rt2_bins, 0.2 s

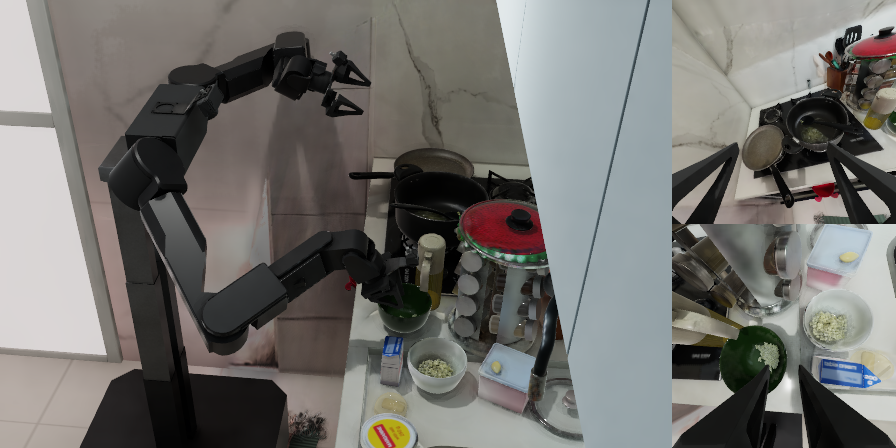R 541 -253 127, 58 10 -81, 0 -99 -13, 33. L 423 221 374, 94 0 -35, -12 -94 -31, 99. Camera 538 -1553 1206, -8 82 -56, 99 10 0

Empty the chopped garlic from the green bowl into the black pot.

0 128 128 128 128 128 128 171 128 128 128 128 128 128 2
